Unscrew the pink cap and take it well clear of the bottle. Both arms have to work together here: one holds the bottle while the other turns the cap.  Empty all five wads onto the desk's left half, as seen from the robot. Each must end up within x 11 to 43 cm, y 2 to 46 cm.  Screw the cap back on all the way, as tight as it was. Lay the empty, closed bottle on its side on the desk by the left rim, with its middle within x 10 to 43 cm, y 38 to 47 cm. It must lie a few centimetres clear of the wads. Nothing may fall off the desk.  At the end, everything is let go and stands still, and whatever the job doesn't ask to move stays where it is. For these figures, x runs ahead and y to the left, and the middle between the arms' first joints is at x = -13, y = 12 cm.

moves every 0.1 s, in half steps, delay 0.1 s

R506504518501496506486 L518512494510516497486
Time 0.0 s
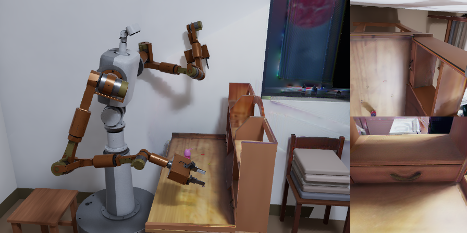C520 R529688563593535491489502401084e378676571 L540613789531595499595469496084e531610740

R515504535501492512486 L537524493517530492486
R525508556502486520495 L554538481525550490494
R531508571504482526500 L566548472531566491500
R531504577504482526500 L561548462530572495500
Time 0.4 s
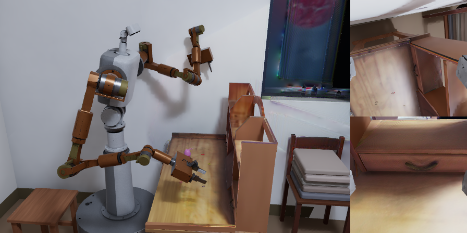C520 R531692572588548498496503400072e386679571 L549619786536593504588467465071e524618734

R531502577502482526500 L554544457526572498500
R529498578502482526500 L544540452522572498500e476568520
R527494578500484526500 L535538447520574500500e480566528
R521490580501484528500 L523536440520576500500
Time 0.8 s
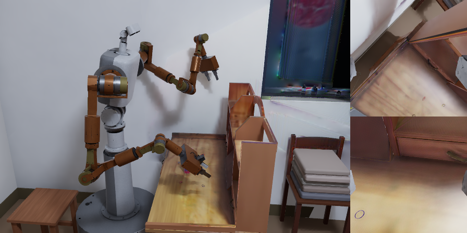C520 R536693589576565510509506401072e408686573 L560628775539592501554477419070e516632733

R520484581501484528500 L514536436518576500500
R516478581500486526500 L506534429516574501500
R509474579498488526500 L499534424514574501500
R497468577498490526500 L488536419514576503500
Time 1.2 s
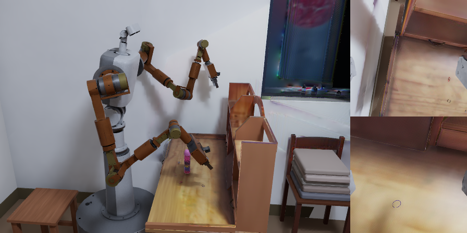C520 R539692606558580517518508402072e433688580 L562636760536593491501490401070e511643737

R491464575496490526500 L480534413516576503500
R479464572494492527500 L471534406516576501500
R470462567494496527500 L465538403514576501500
R462466562492498525500 L457540400514576503500
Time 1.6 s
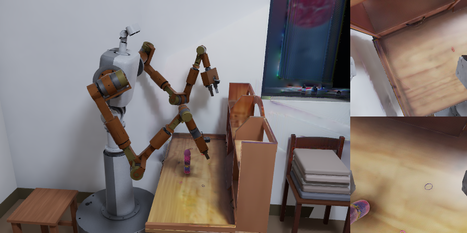C520 R534686621539591518522510403072e454684590 L557644740527595484447501415070e506651741

R455470560490498523500e566472540 L452538396514576505500
R449478559490498523500e555474535 L448538394514572505500
R447484555488498523500 L444538397514570505500
R443492554486498523500 L440538397515568507500
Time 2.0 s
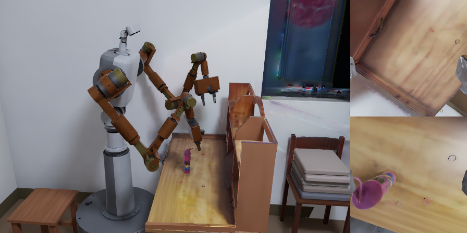C520 R523681634521597511521507403072e466679600 L546652717513598483410505456070e502656743

R443498554486498525500 L440536397515566507500
R454504546490498521500 L450528416511552507500
R463504538491498515500e514490517 L462522435509540507500e516486503
R476504522495498511500e516492501 L476514458506526503500e521486508
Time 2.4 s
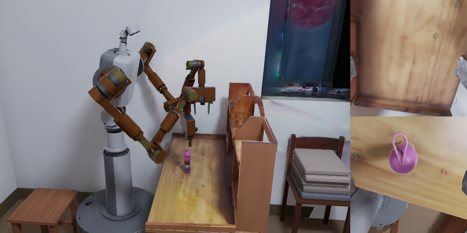C520 R512682645504600503522502402072e468675610 L534661696501599489400501498070e502656743

R487502513497498506500 L488506475502516500500
R496500504 L497500490500508500500
hold
R504496500 L504496502
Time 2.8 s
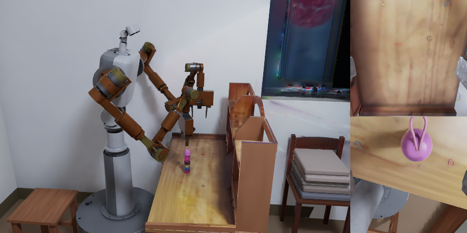C520 R509683647499600500523500403072e470675611 L531663692498600492400499508070e503654744

R502498500 L504496502
L504494502
L502496502
hold
hold
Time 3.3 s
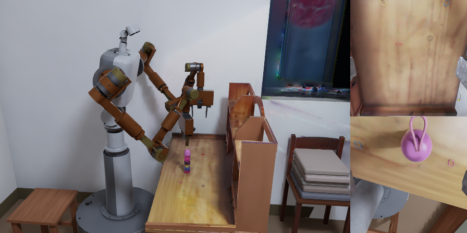C520 R509683647499600500523500403072e470674611 L531662692499600492400499509070e504654743

hold
R508512495500500500488
R513526493500500500488
R515538493
R513546493
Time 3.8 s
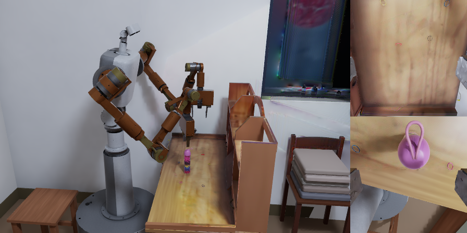C520 R511685647500600500522500403062e469675609 L531662692499600492400499509070e504654743

R508550495e489516463
R502552498e486516461
R500542496
R498532498
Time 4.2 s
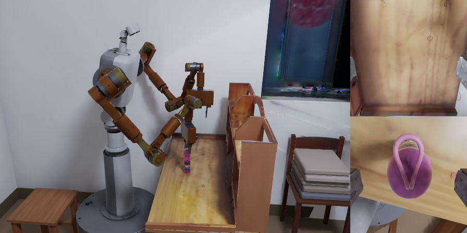C520 R512695646500600500523500403061e466678604 L531662692499600492400499509070e504654744

R500520500
R500512500
R500504500e507500485
Re509500485
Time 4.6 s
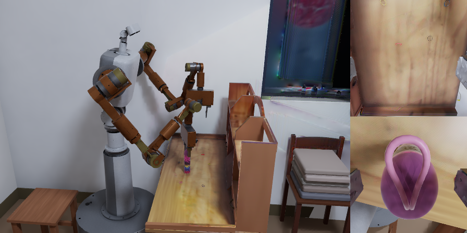C520 R512699646499600500522500403061e464679602 L531662692499600492400499509070e504654744

hold
hold
hold
R500500500500500500465
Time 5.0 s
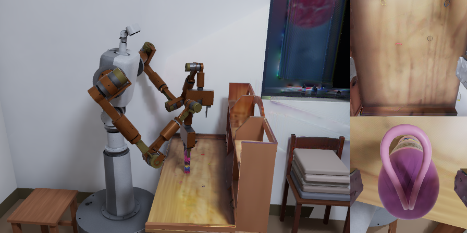C520 R512700646499600500523500403061e465679600 L531662692499600492400499509070e504654744

R500500500500500500465
R500500500500500500484
R500502500500500500491
R500500500500500500491
